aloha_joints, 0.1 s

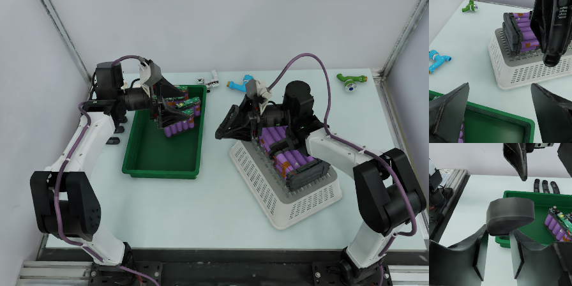R joints 25 99 64 36 -70 2, 314 23 264, -9 100 0, 100 9 -1, 26. L joints -2 93 77 -15 72 28, 384 138 284, 23 -96 -15, -97 -23 2, 79. Camera -177 4 963, 54 6 -84, 2 -100 -6
[-0.038, 1.632, 1.345, -0.256, 1.264, 0.495, 0.90, 0.441, 1.720, 1.110, 0.624, -1.215, 0.031, 0.30]

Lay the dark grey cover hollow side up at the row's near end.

[-0.188, 1.508, 1.316, -0.157, 1.082, 0.187, 0.91, 0.441, 1.720, 1.110, 0.624, -1.215, 0.031, 0.00]
